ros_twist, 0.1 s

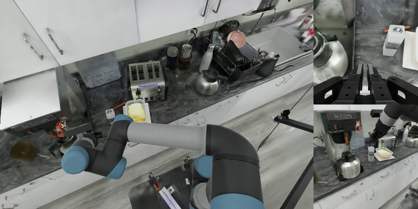R 519 -260 273, 9 -62 -78, -99 -14 0, 7. Camera 282 77 989, -13 -50 -85, -97 26 0

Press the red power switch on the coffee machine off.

twist: {linear: {x: 0.233, y: 0.116, z: 0.086}, angular: {x: -0.22, y: 0.00, z: 0.17}}
gripper: {position: 0.007}
